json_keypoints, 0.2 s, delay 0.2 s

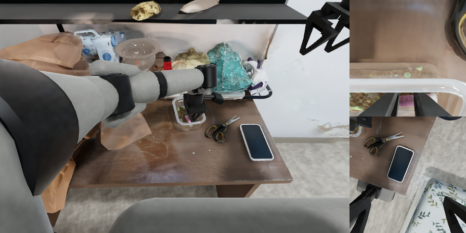R 477 -298 339, 13 14 -98, 35 -93 -9, 89. L 541 -20 21, -1 0 -100, -98 -19 1, 17. Base. Camera 62 58 527, 69 -1 -72, 0 -100 1
{"right": {"points": [461.1, -315.5, 456.4, 458.2, -247.2, 343.7, 496.1, -349.1, 333.8]}, "left": {"points": [541.8, -19.8, 141.0, 522.6, -23.5, 21.1, 558.8, -16.5, 20.8]}, "base": [0.0, 0.0, 0.000]}

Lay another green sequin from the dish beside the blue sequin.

{"right": {"points": [461.1, -315.6, 456.5, 458.3, -247.2, 343.9, 496.2, -349.0, 333.9]}, "left": {"points": [542.1, -19.7, 141.2, 529.2, -22.2, 21.3, 553.2, -17.6, 21.1]}}
